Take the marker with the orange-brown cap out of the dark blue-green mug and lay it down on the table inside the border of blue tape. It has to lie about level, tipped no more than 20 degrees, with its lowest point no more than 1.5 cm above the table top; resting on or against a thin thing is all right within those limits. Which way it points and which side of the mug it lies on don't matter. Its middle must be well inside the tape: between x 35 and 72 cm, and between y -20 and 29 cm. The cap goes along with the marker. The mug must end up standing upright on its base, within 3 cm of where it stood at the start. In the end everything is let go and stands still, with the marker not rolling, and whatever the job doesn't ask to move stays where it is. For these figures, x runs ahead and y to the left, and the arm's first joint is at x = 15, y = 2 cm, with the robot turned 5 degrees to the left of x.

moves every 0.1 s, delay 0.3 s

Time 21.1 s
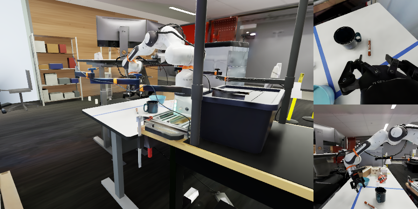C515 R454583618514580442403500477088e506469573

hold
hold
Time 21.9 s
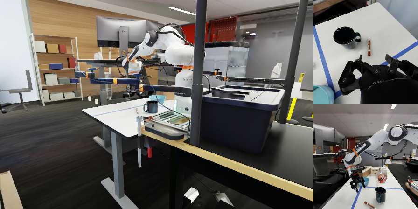C515 R454583618514580442403500477088e506469573

hold
hold
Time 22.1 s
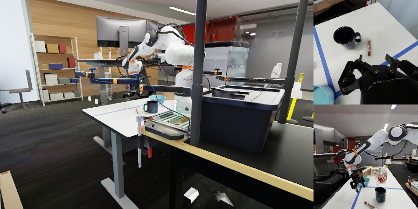C515 R454583618514580442403500477088e506469573

done
